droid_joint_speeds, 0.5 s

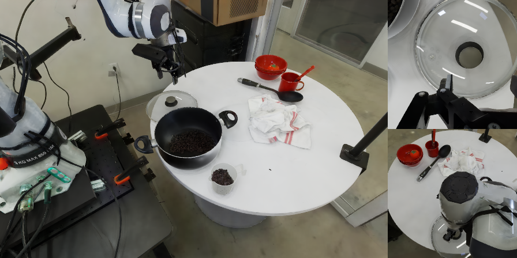R joints -9 25 27 -135 -27 155 21, 464 189 151, -1 1 -100, -35 94 1, 75. Camera 158 -479 634, 36 57 -74, 82 -57 -4

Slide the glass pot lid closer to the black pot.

[0.01, 0.00, -0.01, 0.00, 0.01, 0.00, -0.01, 0.14]
